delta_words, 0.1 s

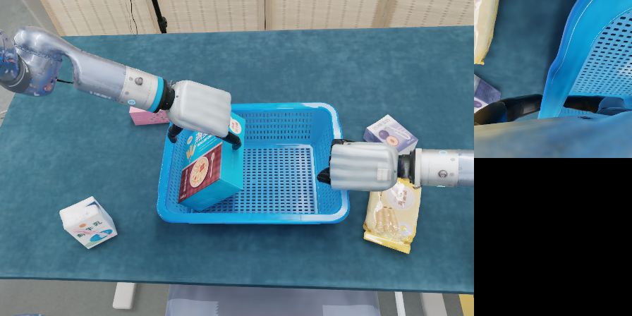R 148 617 365, -10 88 46, -99 -4 -14, 17, tips -4 100 108, -21 118 137, -24 80 87, -36 83 68, -53 81 63. L -105 567 402, -17 99 -2, 98 17 -8, 101, tips 5 67 138, 16 158 140, 23 75 89, 35 81 71, 51 82 61. Camera 712, -6 84 54, 100 7 0

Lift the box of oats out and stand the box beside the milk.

R right 4 down 1 away 1 cw 1 close 17t500500500i500500500 L left 42 up 3 away 5 tipaway 1 ccw 2 tipright 2 open 4t500500500i500500500
